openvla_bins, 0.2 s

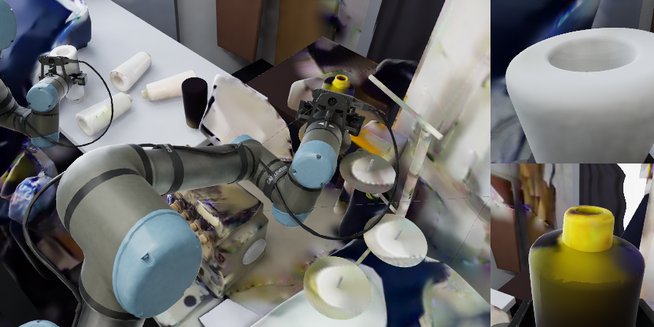R 211 -138 1001, 31 -48 82, 94 28 -19, 87. L -603 -309 1445, -11 -43 90, 99 1 13, 71. Camera 1014, 5 -67 -74

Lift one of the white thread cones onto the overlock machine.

120 140 107 128 128 128 254 128 128 128 129 128 128 92
